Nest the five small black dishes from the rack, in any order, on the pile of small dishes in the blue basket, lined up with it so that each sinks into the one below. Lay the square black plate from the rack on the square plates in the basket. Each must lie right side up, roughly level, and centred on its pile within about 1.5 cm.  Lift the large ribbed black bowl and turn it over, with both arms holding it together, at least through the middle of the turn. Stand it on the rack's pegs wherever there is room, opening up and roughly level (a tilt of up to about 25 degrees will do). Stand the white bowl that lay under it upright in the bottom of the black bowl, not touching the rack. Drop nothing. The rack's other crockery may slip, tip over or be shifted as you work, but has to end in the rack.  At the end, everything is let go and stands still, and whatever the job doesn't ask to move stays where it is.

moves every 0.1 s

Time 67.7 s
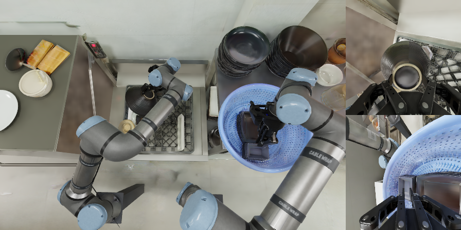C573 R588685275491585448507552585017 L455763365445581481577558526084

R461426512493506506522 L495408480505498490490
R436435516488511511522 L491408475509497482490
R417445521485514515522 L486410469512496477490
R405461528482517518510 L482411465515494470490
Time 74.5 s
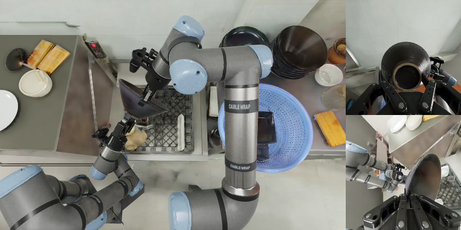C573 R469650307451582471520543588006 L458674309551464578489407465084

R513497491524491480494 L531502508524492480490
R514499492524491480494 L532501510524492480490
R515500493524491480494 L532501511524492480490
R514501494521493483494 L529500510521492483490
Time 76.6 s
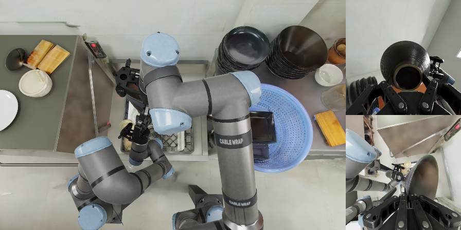C573 R475649304477597497516506599006 L471675313528428564473430434088

L471536483491499502500
R502507498502500499493 L450540498479498505500
R503515497504500498494 L433541514469497508500
R507533493509500496494 L420540528459497510500
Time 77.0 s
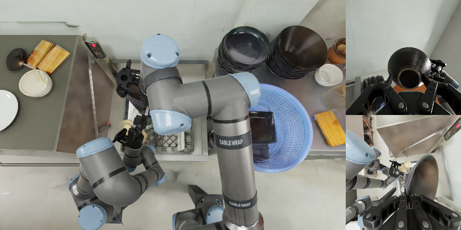C573 R475651304478598498516505599006 L461684311530440574476420445087

R510548489513500494494 L411540536453496512500
R513563486517500493494 L415543534450496512500
R516574484520500492494 L421547530449496512500
R516580482521500492494 L433550521451496511500
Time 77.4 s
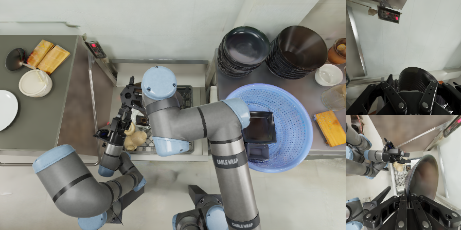C573 R477662302482598508516494599006 L444692319533471590485404475087

R516584481522500491494 L443551514453496511500
R515586481521500491494 L453551508455496510500
R514587481521500491494 L460550503457496510500
R513587482520500492494 L467550499458496510500
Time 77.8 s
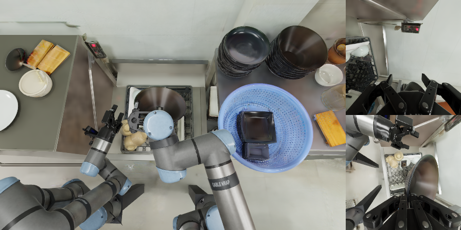C573 R481683298489596526514476596006 L432703323531511594495401513087

R511587482519500492494 L471550496459496510500
R509587483518500493494 L476548494461496510500
R508587483518500493494 L479545493463497509500
R506587484517500494494 L483540493467497508500
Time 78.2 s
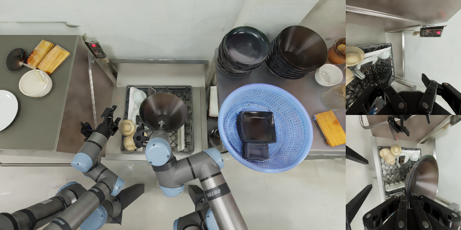C573 R483704294495591540512461591006 L426716323526544586502411545087

R505587484516500494494 L486535492470497507500
R503587484515501494494 L490524494479498505500
R501588484514501494494 L493515496486498503500
R499588484513501495494 L495508497493499502500
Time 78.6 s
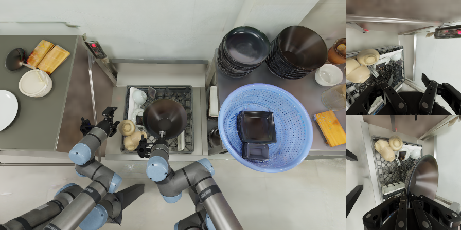C573 R484728290500585553510447584006 L423724321522565573506424565087

R498588485513500495494 L496503499497499501500
R497581486511500496494 L497501499
R496574487510500496494 L498500500
R496564489508500497494
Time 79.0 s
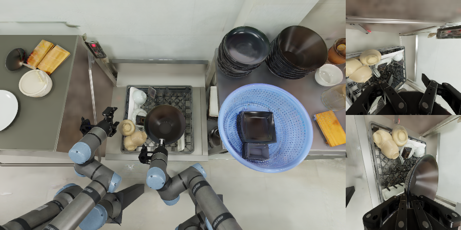C573 R483746287503580560508440579006 L423725321521566572506426567087

R496557490507500497493
R497540493505500498494
R498526495503500499494
R499514497
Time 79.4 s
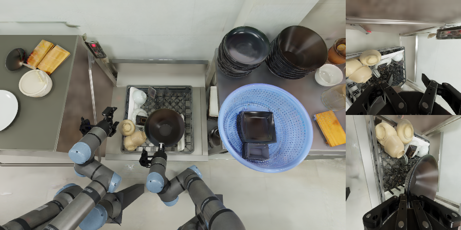C573 R482759285505577564507436576006 L423725321521566572506426567087

R500507498
R500503499
hold
hold
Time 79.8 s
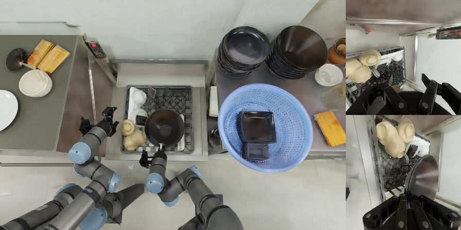C573 R482761285505576565507435576006 L423724321521566572506425566087

hold
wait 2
R500506500
R500514500
R500526499499500500493
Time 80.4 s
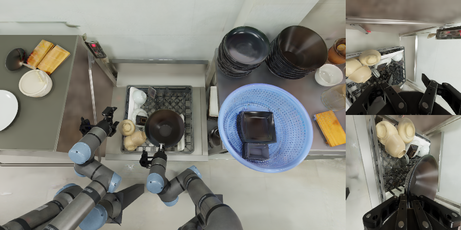C573 R482761285505576565507435576006 L423724321521566572506425566087

R500535499
R500536499
R500534499
R500524499
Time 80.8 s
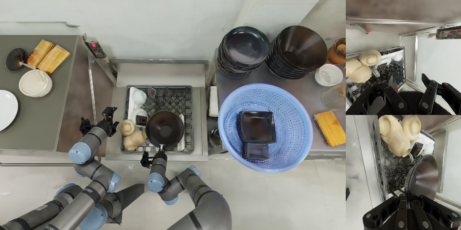C573 R482770285505576564507436576006 L423725321521566572506425566087

R500516500
R500510500499500500520
R500507500499500500520
R500504500499500500520
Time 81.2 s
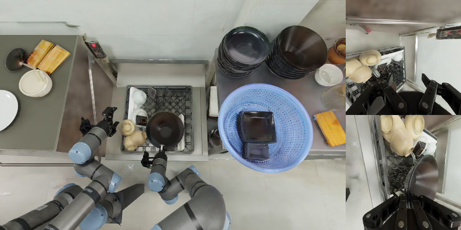C573 R482773285505577564507436576011 L423725321521566572506425566087

R500502500499500500520
R501502500499500500511
hold
hold
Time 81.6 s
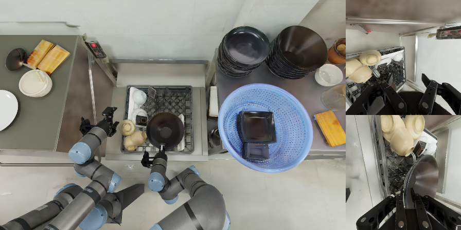C573 R482773285505577564507436577026 L423725321521566572506425566087

hold
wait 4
R499493495
R498486489
R501467481502504503500
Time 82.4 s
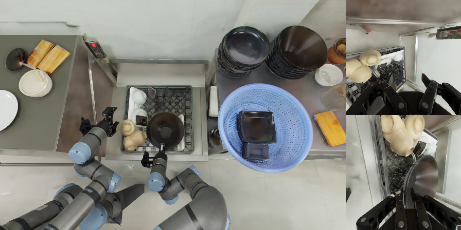C573 R482772284505577563507436577026 L423725321521566572506425566087

R504450473503508506500
R512428478507518515500 L504509501495500500491
R519412485510527523500 L508518502490500500491
R524400497513535530500 L516538505481501500491
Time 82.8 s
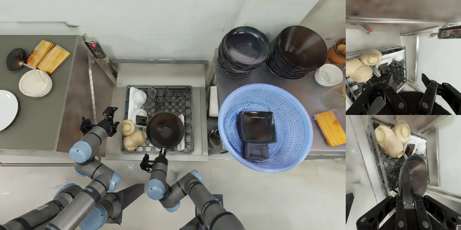C573 R483759279505575566519435573026 L423726321521567571506427568087

R526394506514540534500 L523555507474501500490
R526396513514540534500 L529575508468501501500
R524400517514539533500 L532590509464501501500
R520417516512533527500 L532601509465500501500
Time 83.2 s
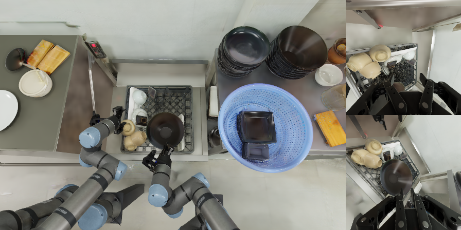C573 R490732282508569572561439551026 L430743323521583551507447584078

R516432514510527522500 L530608509466500501500
R511454509507518515500 L526606508472500500500
R507471506504511509500 L521601507477500500500
R504484503502506505500 L516585505483500500500
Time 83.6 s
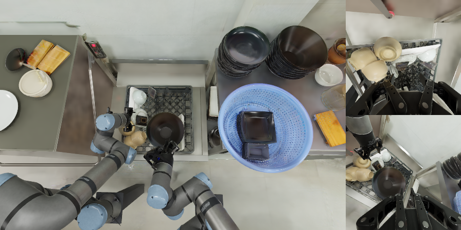C573 R493720284511565575577446535026 L436765325521593531507467594078

R502492502501503503500 L512570504487500500500
R501496501 L507548503492500500500
R500498501 L504530502495500500500
L502516501
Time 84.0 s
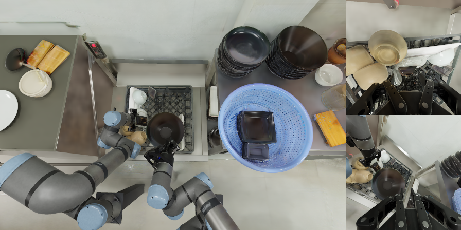C573 R493718285512565575579448533026 L439781326521596521507477597078

L501508501
L501504500
hold
hold
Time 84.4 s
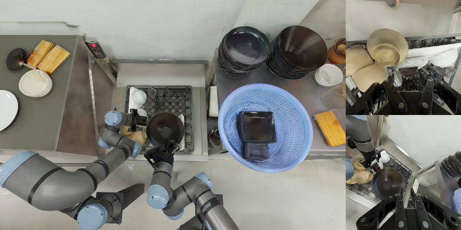C573 R493717285512565575579448533026 L439783326521596520507478597078

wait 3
L500504502
L500509504
L501515506499500499500
L501520508
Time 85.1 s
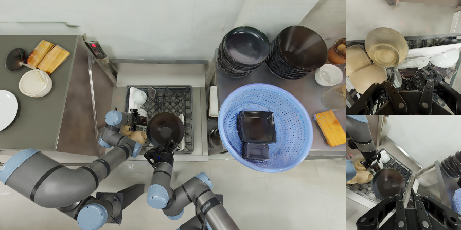C573 R493717285512565575579448533026 L439785327521596520507478597078

L501521508
L502521507
L501516505
L501512503
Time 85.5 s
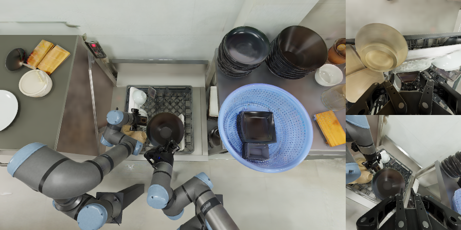C573 R493717285512565575579448533026 L439789328522596519507479597078

L501508502499500500460
L501505501499500500460
L500503501499500500460
hold
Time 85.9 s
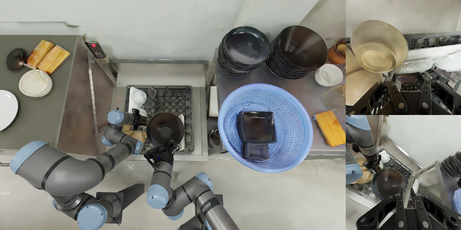C573 R493717285512565575579448533026 L440791329522596519507479598067

L499501500500500500460
L499501500500500500460
L499501500500500500460
L499501500500500500460
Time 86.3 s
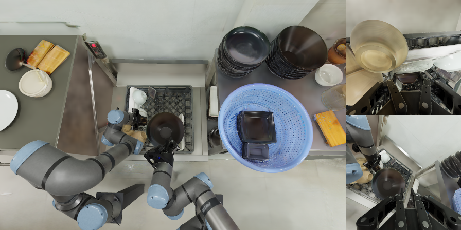C573 R493718285512565575579448533026 L440791329522596519507479598066

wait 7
L499492500
L499484500
L499462500
L499441500
L502422497497499501490
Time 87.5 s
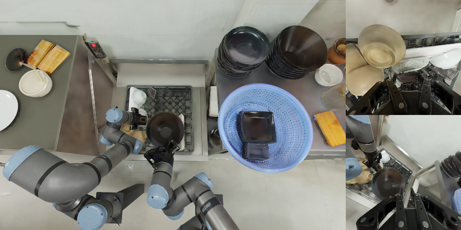C573 R493718285512565575579448533026 L440784329522596518507480598066

L504409494493498502490
L510402487484494504490
L515399480476491506490
L520400472467488508490
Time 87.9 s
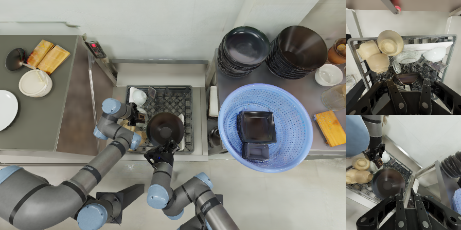C573 R493718285512565575579448533026 L442762327519598508503491600066

L524402467461486510490
L529404462456483511490
L533405459452481512490
L543415455449479512490
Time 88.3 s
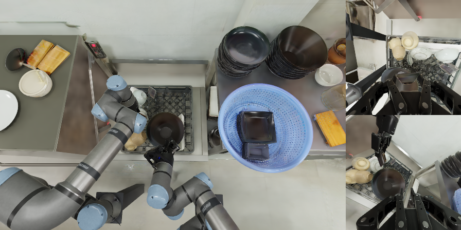C573 R493718285512565575579448533026 L449740319512596475489526596066

L552425453447477513490
L565443451446475513490
L575459450446473513490
L579478454450473512490
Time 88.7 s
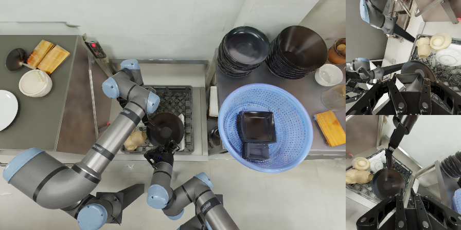C573 R493718285512565575579448533026 L463725307512577438468562571066

L580493457455474511490
L570502466463478509490
L560508472471482507490
L541507482481488505490
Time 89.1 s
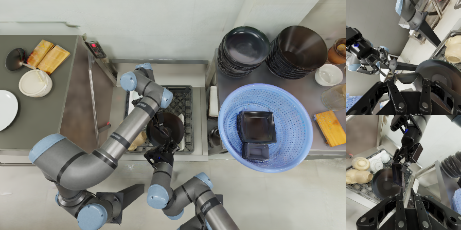C573 R493718285512565575579448533026 L480725299521555419452578540066

L526505489488493503490
L514503494494496502490
L507501497497498501490
L504500498
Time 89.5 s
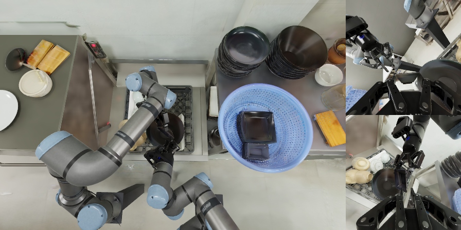C573 R493718285512565575579448533026 L485726297524549416448579532066

L502500498
hold
hold
hold
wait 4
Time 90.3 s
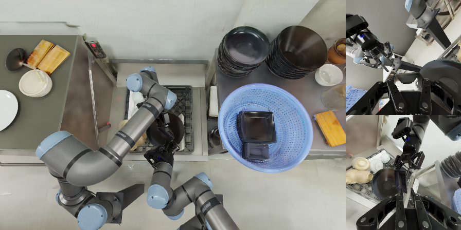C573 R493718285512565575579448533026 L486726296524549416448579531066

hold
R501504504500499499500
R502508508
R504516516500497498500
R506523522500496498500
R506523523500497498500
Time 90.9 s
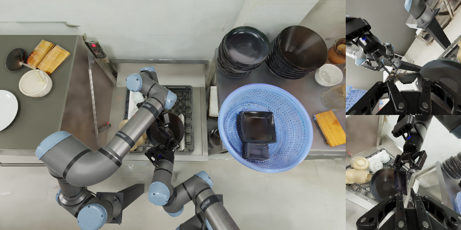C573 R494720288511565576578447534026 L486726296524549416448579531066

R505522522500497499500
R504517517
R503513512
R502509508500500499473
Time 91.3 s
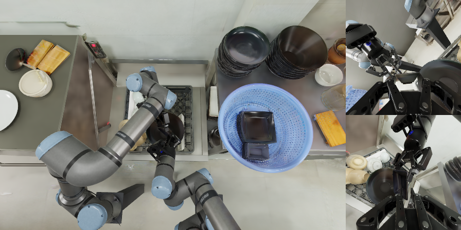C573 R495724292510564576577447536026 L486726296524549416448579531066

R502506505500500499473
R501504503500500499473
R501503502
R501502501500500500486
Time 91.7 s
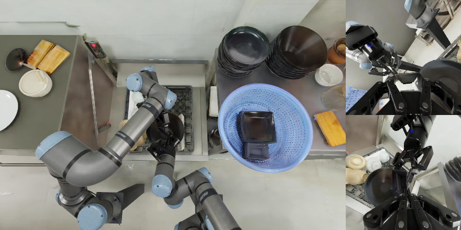C573 R495725294510564576576446535005 L485726296524549416448579532066

R500503500500500500495
R500503500500500500495
R500502500499500500495
R500502500
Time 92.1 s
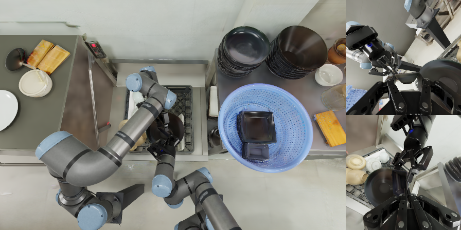C573 R495725294510564576576446535005 L485726296524549416448579532066

R500502500
R500502499
R500502499
hold
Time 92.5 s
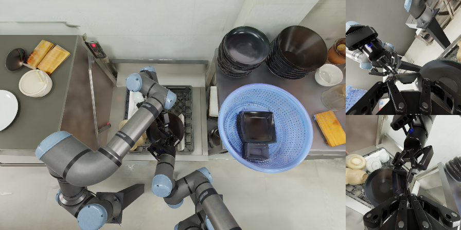C573 R495725294510564576576446535005 L485726296524549416448579532066

hold
hold
L500499500500500500515
L500499501500500500515
L498495508500500500515
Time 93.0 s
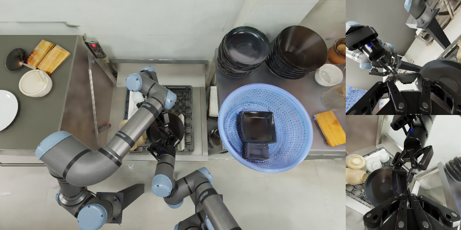C573 R495725294510564576576446535005 L485726296524549416448579531066

L497492514500500500515
R500502499 L490490533502502501494
L483491550503505503480
R504493499498499500495 L476507567508511507479
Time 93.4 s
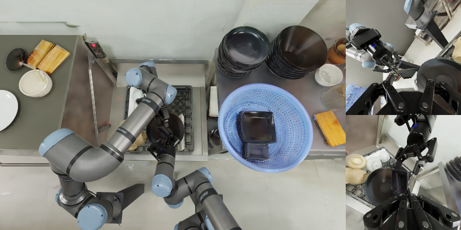C573 R495726294510565576576446536005 L484723303523550416448579533076

R507486498496497500495 L470522579513517510479
R515466495491494500495 L466537587517521513489
R522448492486491499495 L464546592520524515500
R530431489481488499495 L462554593521526516500
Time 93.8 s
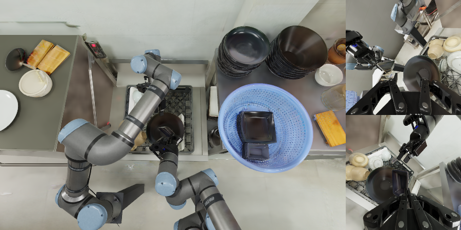C573 R498720293507570571574449543005 L477730323504561421448569551060

R536419485477485499495 L462558593522527517500
R544412482474483499495 L461564590523529518500
R549407479472482500495 L462568588524530519500
R556406477470481500495 L462573583525531519500
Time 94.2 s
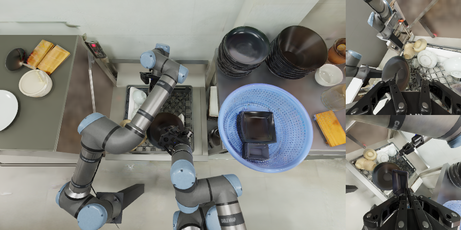C573 R508701290500584555567459562005 L468745344477574436454550573060

R561406476469481500495 L463578580526531519500
R568410475468480500495 L464582575527532520500
R574414475468479500495 L464585571527532520500
R582425476467479500495 L467581561525530519500
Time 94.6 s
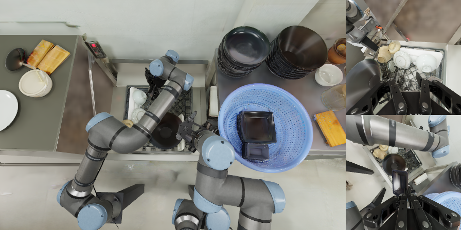C573 R525679285495595530554478581005 L459764362451579462470525592060

R589433476467479500495 L470575553523528517500
R596447478467479500495 L475562542520524515500
R602458479468480500495 L479552534517520512500
R607473480468480500495 L485536523512514509500
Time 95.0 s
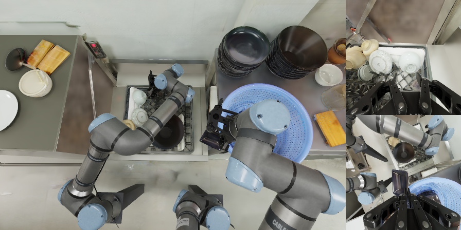C573 R544667281493600505541499591005 L453779372437576485486508599060

R611485481467479500495 L490522515508509506500
R611503482466479500495 L494511508504505503500
R610517483465478499495 L497505505502502502500
R598533486467479499495 L498501503
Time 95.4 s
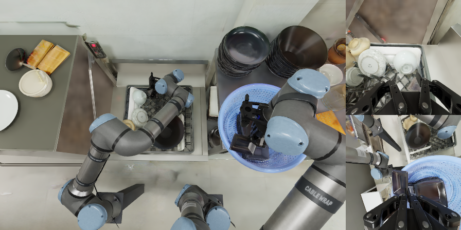C573 R573666276496596472523528593005 L451785375433574494493501600060

R587544488468480499495 L498500502
R567544492474484499495 L499500502
R549541494480487500495 L499501501
R531530497487491500495
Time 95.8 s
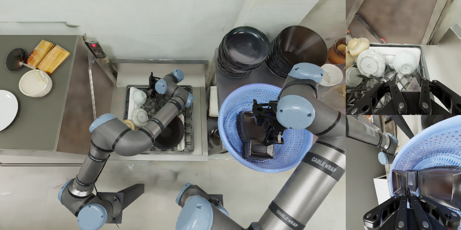C573 R590675274502588452512547587005 L451784376433574495493501600060

R519519499492495500495
R510511500496497500495
R505505500
R503503500
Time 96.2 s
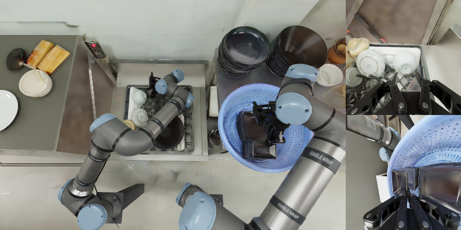C573 R594679274504585447508553585004 L451785376432574495493501600060

R502501500
hold
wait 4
R499505500500499499495 L495503499
R500511499500497498495 L490507499500498501500
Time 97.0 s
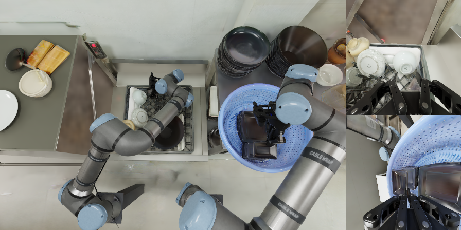C573 R595680274504584447507553584004 L451785376433574495493501600060

R500520499500495497495 L484511498500497501500
R499527498500493497495 L479514498500495502500
R499527499500494497495 L479516498500496502500
R499526499500495498495 L480517497500496502500
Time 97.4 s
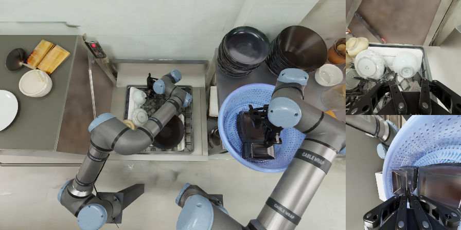C573 R595686274509584447505553585004 L447788375432573492490501599060

R499519499500497498495 L485513498
R499512499 L489510499
R499505498500499499514 L493507499500499500460
R499501497500499500513 L495505499500500500460
